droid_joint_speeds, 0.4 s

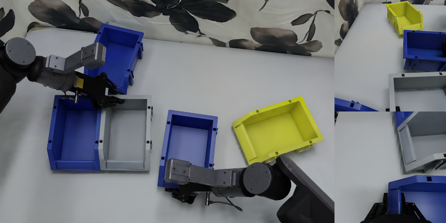R joints 4 26 -38 -110 -13 38 53, 292 54 32, 10 68 -73, 99 -14 1, 22. L joints -75 42 109 -50 -55 -16 -65, 500 186 77, 0 -72 -69, -100 0 0, 11. Camera 147 63 850, 38 0 -93, 1 -100 0

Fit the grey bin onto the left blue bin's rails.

[0.00, 0.00, 0.00, 0.00, 0.00, 0.00, 0.00, 1.00, 0.06, -0.04, -0.01, 0.10, -0.02, -0.10, -0.02, 1.00]
